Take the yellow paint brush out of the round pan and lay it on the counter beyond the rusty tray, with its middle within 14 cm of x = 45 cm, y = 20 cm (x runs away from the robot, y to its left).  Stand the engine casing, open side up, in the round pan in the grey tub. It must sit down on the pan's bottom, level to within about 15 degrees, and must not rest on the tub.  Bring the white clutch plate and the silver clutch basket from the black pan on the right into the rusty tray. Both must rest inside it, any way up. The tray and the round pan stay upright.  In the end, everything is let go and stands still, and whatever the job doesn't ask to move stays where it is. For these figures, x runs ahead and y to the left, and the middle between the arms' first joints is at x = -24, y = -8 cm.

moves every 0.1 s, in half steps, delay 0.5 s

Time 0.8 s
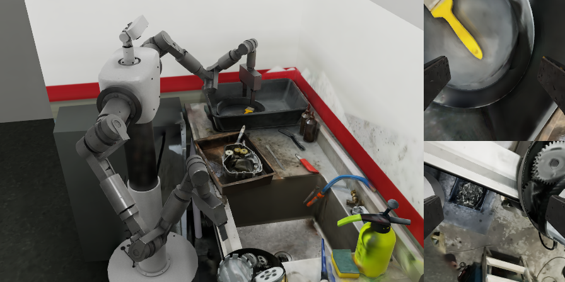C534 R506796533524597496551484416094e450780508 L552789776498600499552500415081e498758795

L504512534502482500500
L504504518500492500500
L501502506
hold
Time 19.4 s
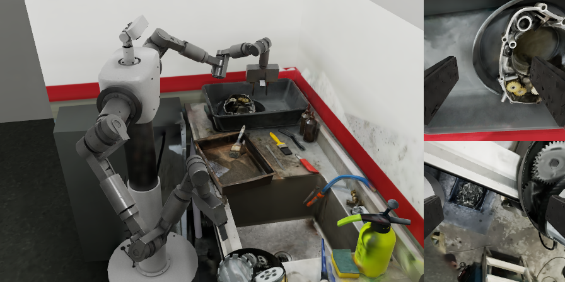C534 R506796533524597496551484416094e450780508 L566775768498598521400500494066e514733794

R501482439510478499483
R502474411514466498484e443458404
R504468385518462498474e436442392
R500464375520458500478
R502466385518462500478
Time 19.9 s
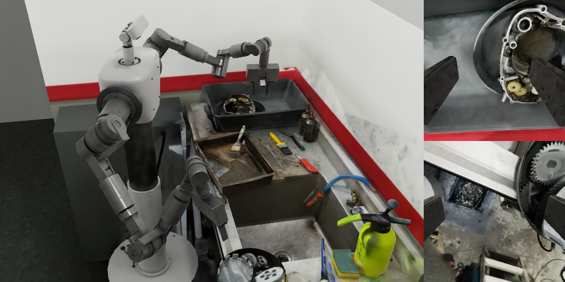C534 R506795530525597498554485418090e447777503 L566775768498598521400500494066e515733793

R503470397516466498482
R502478427512478499488
R499486458506488499493
R500492482502494500500
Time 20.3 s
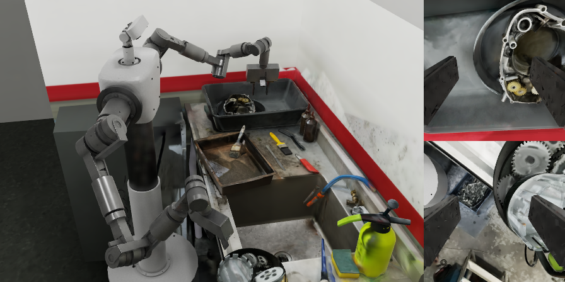C534 R506789508522596519578494437057e438769487 L566775768498598521400500494066e515733793

R502498496
hold
hold
R499510506502500504500
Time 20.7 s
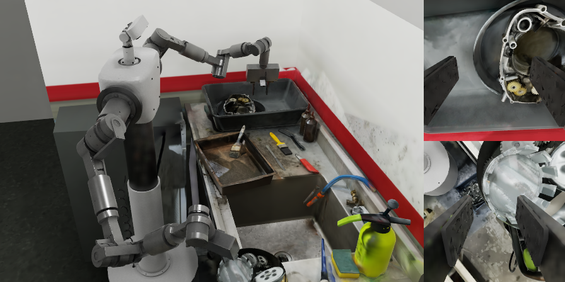C534 R507784492519593532588498453036e435760477 L566775768498598521400500494066e515733793

R499518512503502510500
R501538526506504519500
R502556538509506525500
R502558534506504517500
R501552528503502510500
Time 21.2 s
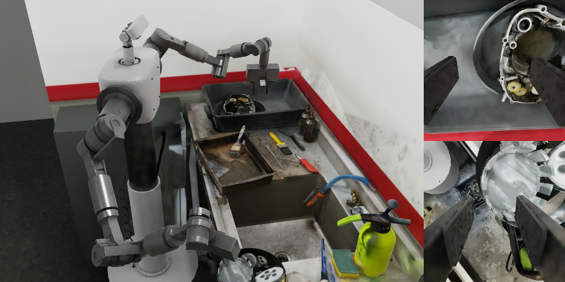C534 R507784492518593532589499454036e436760477 L566775768498598521400500494066e515733793

R501550524
R502550522
R502540516
R499530512
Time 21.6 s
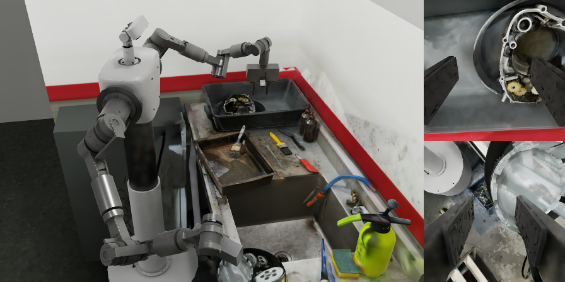C534 R507794498505593537586514451036e440763481 L566775768498598521400500494066e515733793

R499516506500500500464
R500504502500500500464
R502500500500500500485
hold
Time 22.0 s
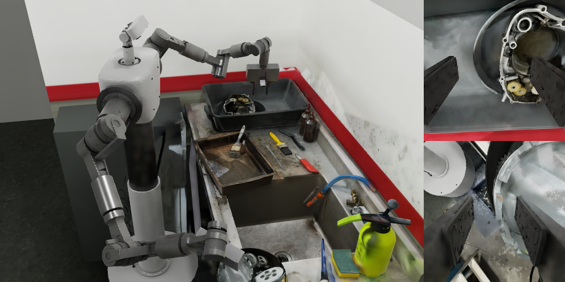C534 R507804502504593537585517450036e439767484 L566775768498598521400500494066e515733793

hold
hold
hold
hold
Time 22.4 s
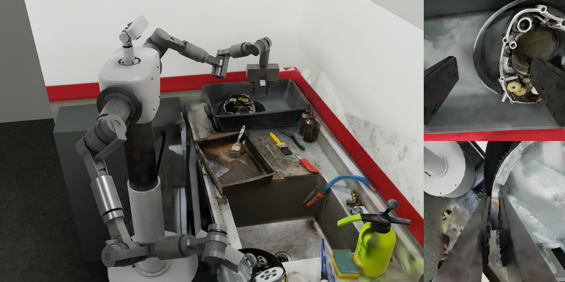C534 R507806503504593537585517450006e438768485 L566775768498598521400500494066e515733793

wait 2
R498486500
R496474502
R494444503
R494416501
R498402514
R497398528
R504420552500502500496
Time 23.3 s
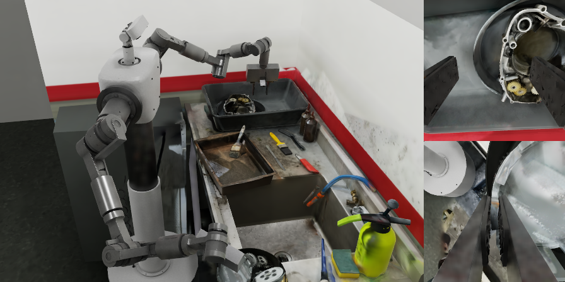C534 R506804503502593537584518449006e440767485 L566775768498598521400500494066e515733793

R510442571
R515466597500502498496e543498529
R519484615500504498496e540506536
R519494621500502498496
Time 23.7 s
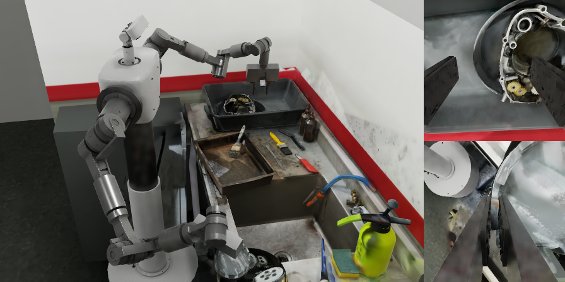C534 R505784506502593537584518449006e447763485 L566775768498598521400500494066e515733793

R522498624502502498496
R522500628502502500496
R522500626500502500496e549506563
R522498626500502498496e545502561
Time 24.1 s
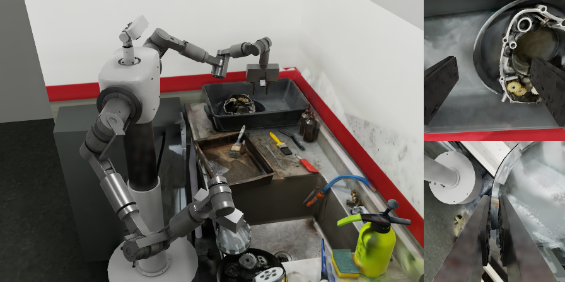C534 R507776526503593536582519445006e458762492 L566775768498598521400500494066e515733793

R519498623500504498496
R520500627
R520500629502502498496
R520498629502504498496
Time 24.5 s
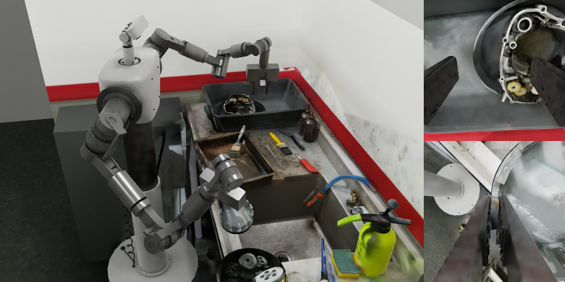C534 R512777553504593536580519443006e469765508 L566775768498598521400500494066e515733793

R520498627500504500496
R520498627
R522498626500502498496
R520498629502504498496
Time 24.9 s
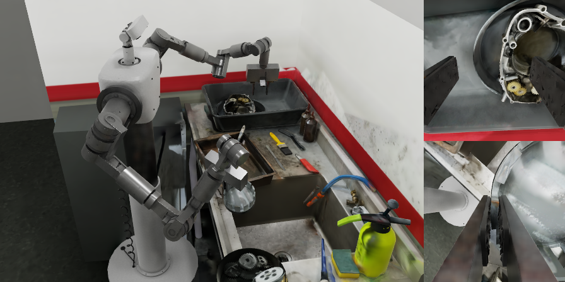C534 R516777579506593536577518439006e478766524 L566775768498598521400500494066e515733793

R520500625502504500496
R520498625500504500496
R520498625e504482608
R520498627500504498496e498480611
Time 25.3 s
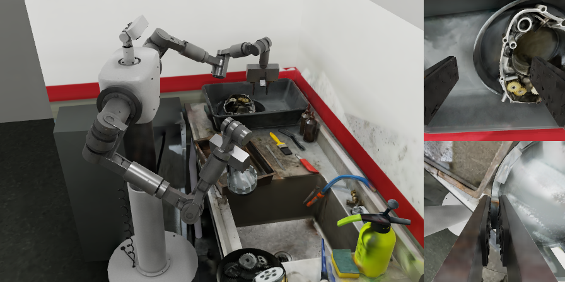C534 R521777606507593535575518437006e485764544 L566775768498598521400500494066e515733793

R518498627
R514508609502502500496
R512518587500504500496
R506542560
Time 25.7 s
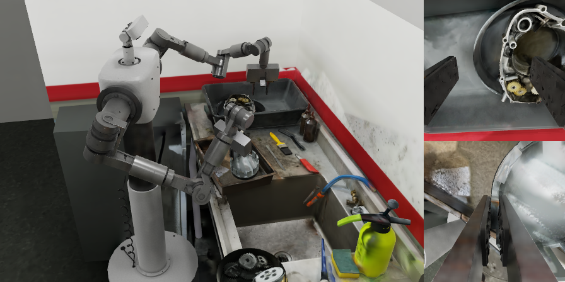C534 R526777633508593535573518434006e488760563 L566775768498598521400500494066e515733793

R506560540
R502580518
R500592504
R500576500
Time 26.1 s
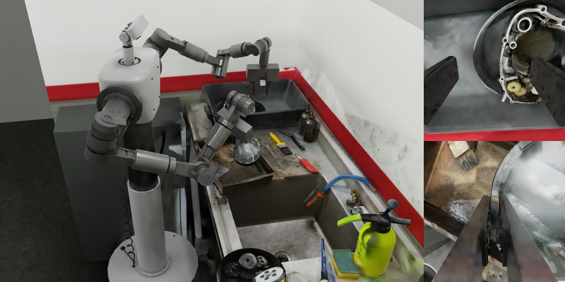C534 R529780655510593534570518431006e487758580 L566775768498598521400500494066e515733793

R500552498
R500536500
R500528500
R502512500502500500528
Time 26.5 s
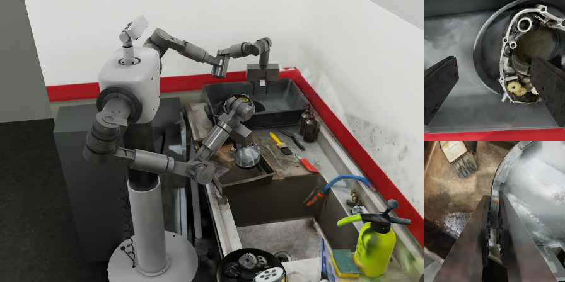C534 R529796661510593535571518432006e483762583 L566775768498598521400500494066e515733793

R500502500502500500528
R500500502500500500513
hold
hold
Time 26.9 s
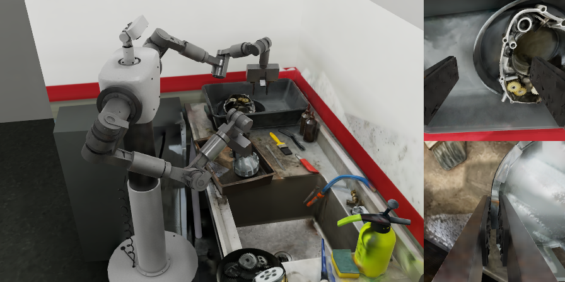C534 R530805660510593534570517431006e479767581 L566775768498598521400500494066e515733793

hold
hold
hold
hold
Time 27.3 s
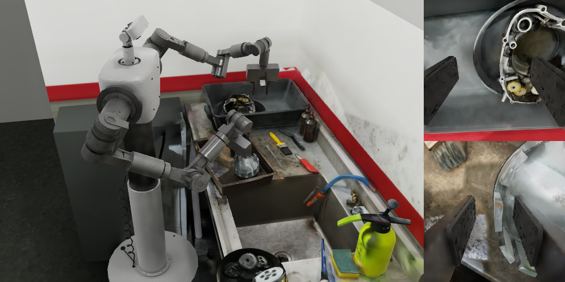C534 R530805661511593535571518432033e479768580 L566775768498598521400500494066e515733793

hold
R497486494
R497474488
R494444479
R491418469
R493410456
R494408446
R502434427496500498500
R509460413492500499500
R516482392490502501500
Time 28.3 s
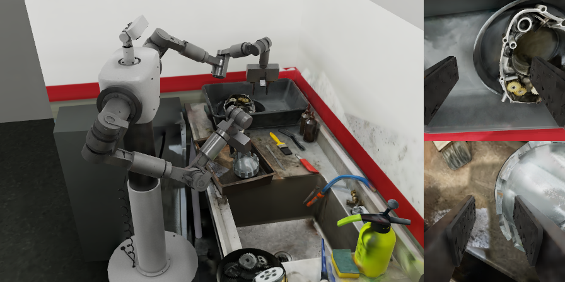C534 R528794657510593535571518432033e482765579 L566775768498598521400500494066e515733793

R521496375490502501500
R522500369490502499506e501508436
R522500369490502499506e499508438
R520502371490502501500
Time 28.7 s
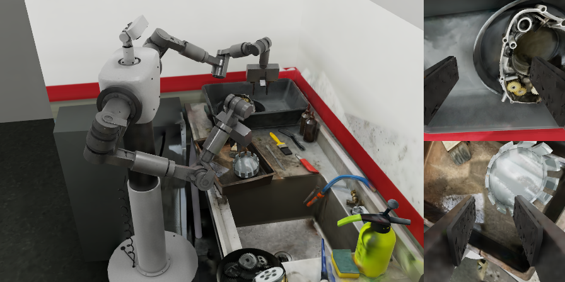C534 R528779642510594532571516431033e488759572 L566775768498598521400500494066e515733793

R522500371490502501500
R522500369490504501500
R520500369490502501500
R522500369490502501507
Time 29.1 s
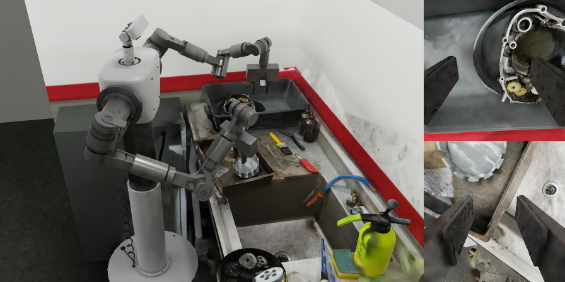C534 R532778615511596525571510430038e490759558 L566775768498598521400500494066e515733793

R522500369490504501507e490490431
R520500369490502499500e487490433
R520500371490502499500
R520500369490502501500
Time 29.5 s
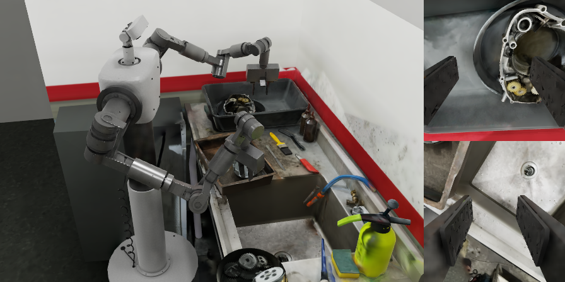C534 R537778587511598518570505429038e490758541 L566775768498598521400500494066e515733793

R520498369490502501500
R520498369490504501507
R520500369490504501507e484482447
R520500369490502499500e485482455
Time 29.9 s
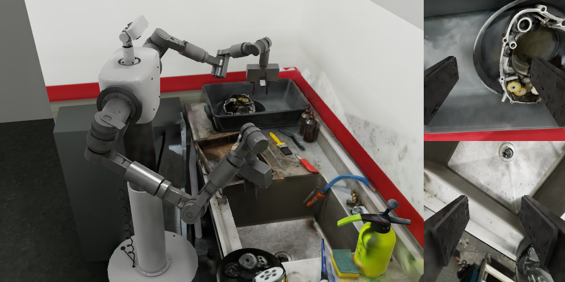C534 R541778559511599511570500429045e487755525 L566775768498598521400500494066e515733793

R520498371490502499500
R520498371490504501505
R520498371490502501505
R517498383490502499500
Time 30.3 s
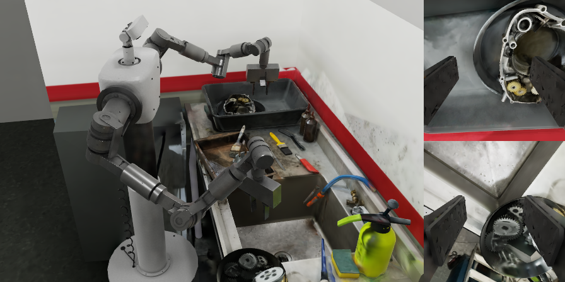C534 R546778531510599503569495428052e484749510 L566775768498598521400500494066e515733793

R515500400492504499500
R511500432
R506500461496502500500
R502500484
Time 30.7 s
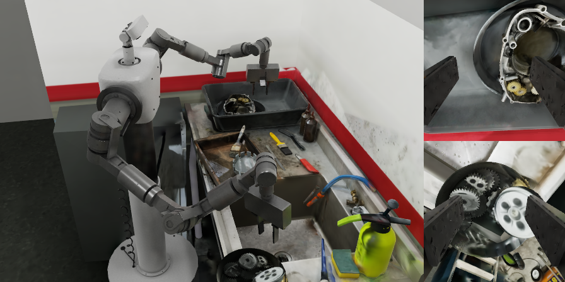C534 R550778503510599495569490429056e482745502 L566775768498598521400500494066e515733793

hold
hold
hold
R500510500
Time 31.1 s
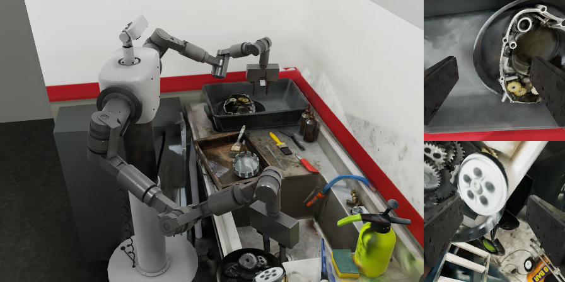C534 R553778487510599490568486428056e482743500 L566775768498598521400500494066e515733793

R502520498
R502544496502500502500
R502562496e492534517
R502560498e492536521
R502556496
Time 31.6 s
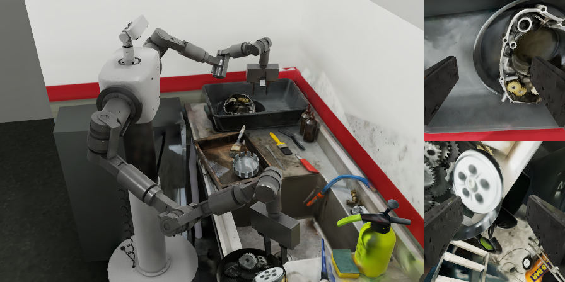C534 R553778486510599489567485428056e482744501 L566775768498598521400500494066e515733793

R504554496
R504552496
R502540498
R502528498
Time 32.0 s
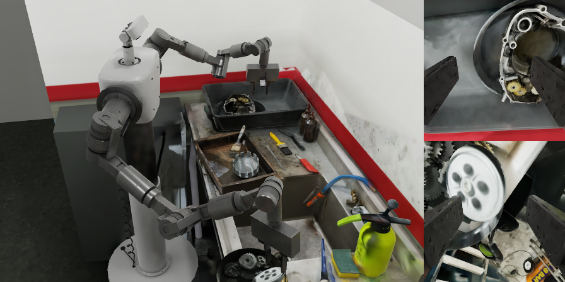C534 R554789485510599491568487428056e480748503 L566775768498598521400500494066e515733793

R502514498500500500486
R500504500500500500486e503504510
R500500500500500500495e503504512
hold
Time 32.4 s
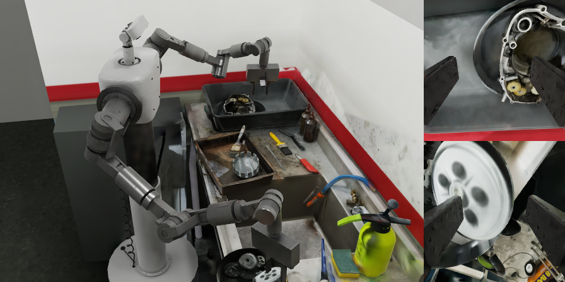C534 R554800484509599490567487427056e478753504 L566775768498598521400500494066e515733793

hold
hold
R500498500500500500487
R500498500500500500487
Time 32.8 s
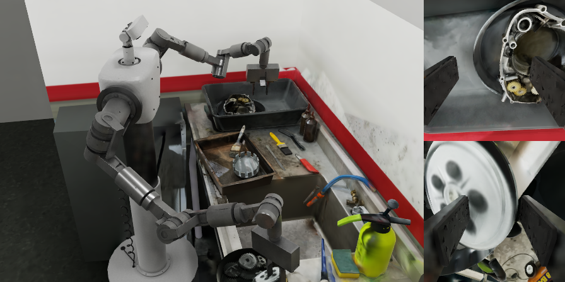C534 R555802484510599491567487427044e478754505 L566775768498598521400500494066e515733793

R500496500500500500484
R500492500500500500486
R498486502500500500469
R496484502500500500471
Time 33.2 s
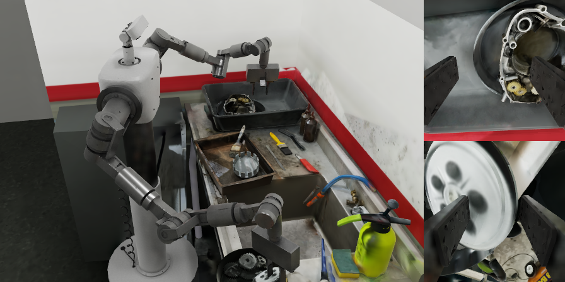C534 R555802484510599490567487427037e478754506 L566775768498598521400500494066e515733793

R494480505500500500474
R493478509500500500477e505502513
R487470513500500500482e508502515
R486466518500500500488
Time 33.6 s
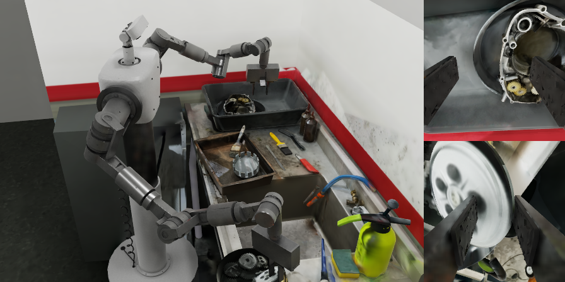C534 R555799485510599491568487427027e479753506 L566775768498598521400500494066e515733793

R486458516500500500489
R486450516500500500491
R491470509500500500495
R498492502500500500495
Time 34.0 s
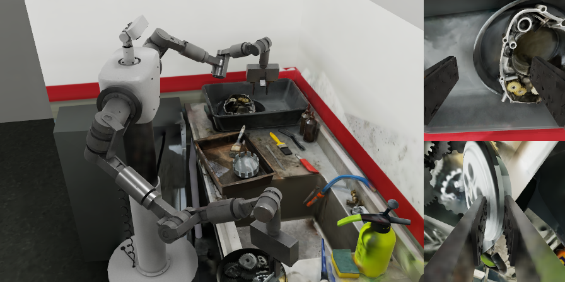C534 R552796487508599491568488427012e479753507 L566775768498598521400500494066e515733793

R500500500500500500495
hold
R499486508502502500495
R496476517504504500495
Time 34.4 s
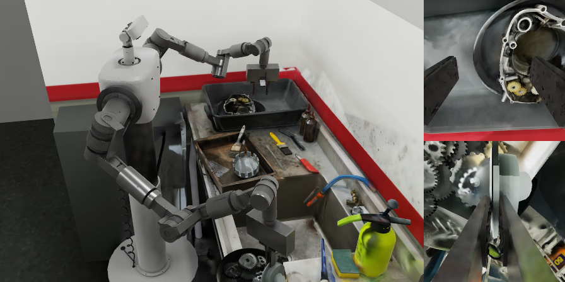C534 R550787490509599491568487428006e480752507 L566775768498598521400500494066e515733793

R490456539510510501495
R485438564514516502495
R482442591519518504495
R476454611521520504495
R471476624521520504495
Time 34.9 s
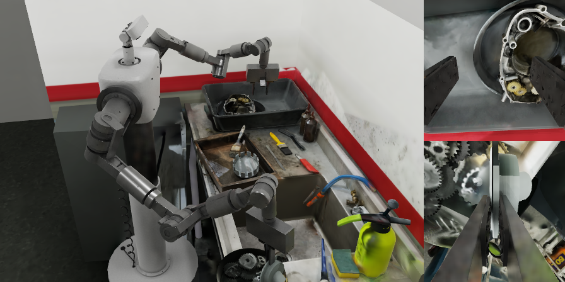C534 R549785491508599492567488427006e482751508 L566775768498598521400500494066e515733793

R472496628519520504495
R472502630519520504495
R472502628521518504495
R472504628521518504495
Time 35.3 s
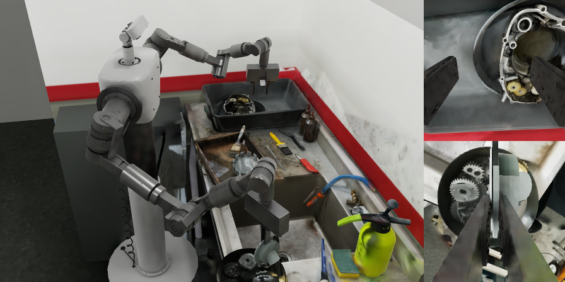C534 R545773510506600504556500417006e486749515 L566775768498598521400500494066e515733793

R472504630519518504495
R470502630519518504495
R470502630521518504495
R472502628521520504495
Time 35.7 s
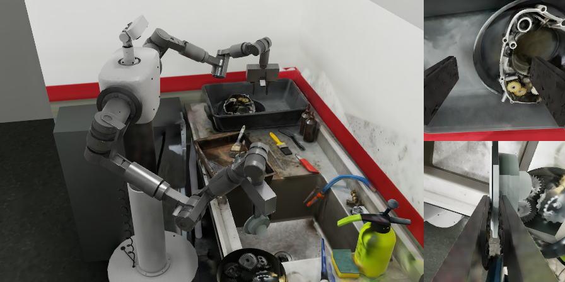C534 R539772537505598518541515410006e489754531 L566775768498598521400500494066e515733793

R472502628519520504495
R470502630519518504495
R470502630520518502495e459526589
R470502630520518502495e453528582
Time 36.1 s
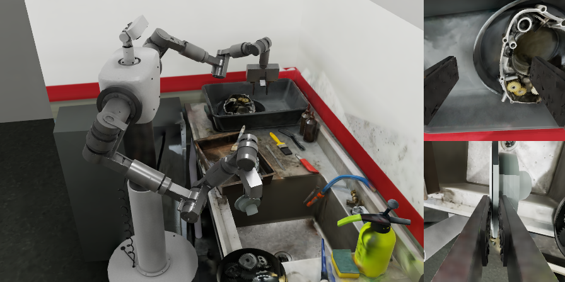C534 R533773565506595531527529408006e487760552 L566775768498598521400500494066e515733793

R470502628519518504495
R470502630519518504495
R468502630521518504495
R468502630521518504495e429526566
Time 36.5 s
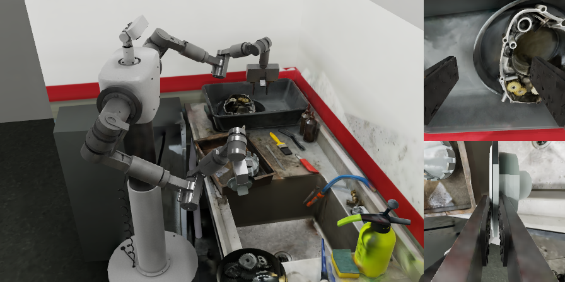C534 R526773593509589544510543410006e480765574 L566775768498598521400500494066e515733793

R468502628519520504495e433538531
R469504626519518504495
R469502626518518502495
R474510609518518502495e440540501
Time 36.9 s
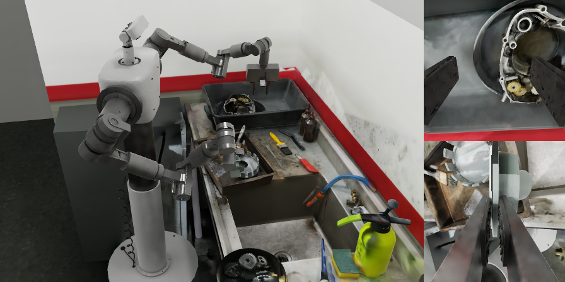C534 R520773620514583554496555417006e468770592 L566775768498598521400500494066e515733793

R476518595516516502495e441538496
R483540566510510501495
R488560541
R494584521e459542452
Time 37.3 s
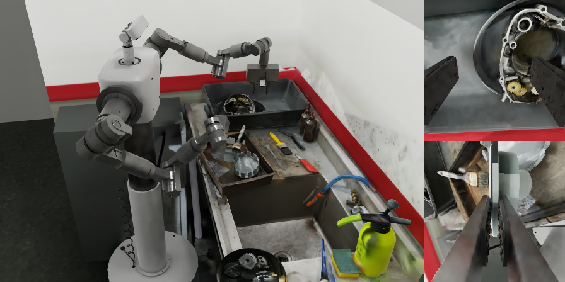C534 R514774648521575563481566427006e454777600 L566775768498598521400500494066e515733793

R497598506e464550429
R500582496
R500558496
R500538500e499518456
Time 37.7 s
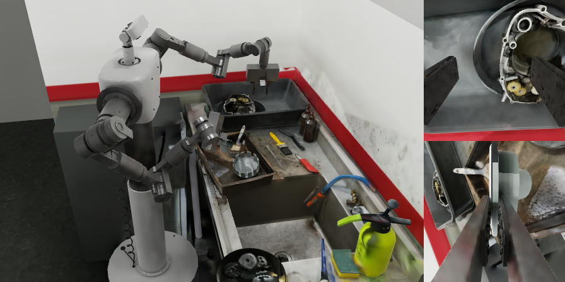C534 R511781663527569567475572435006e442785598 L566775768498598521400500494066e515733793

R500530500e509516449
R501518494
R502502496
hold
